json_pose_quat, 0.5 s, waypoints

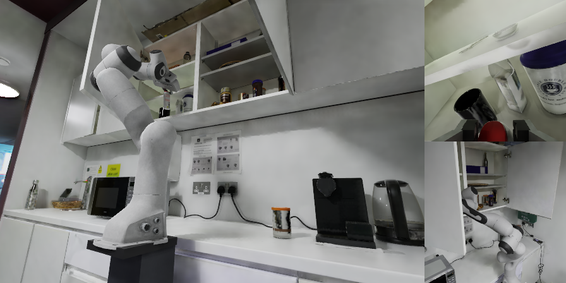R 395 356 828, 83 38 -42, 21 -89 -41, 31. Camera -517 -570 158, 82 51 25, 52 -85 3
{"arm": {"position": [0.395, 0.356, 0.828], "rotation": [0.236, -0.841, 0.014, -0.486], "gripper": 0.031}}

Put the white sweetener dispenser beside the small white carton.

{"arm": {"position": [0.467, 0.381, 0.827], "rotation": [0.239, -0.841, 0.005, -0.486], "gripper": 0.029}}
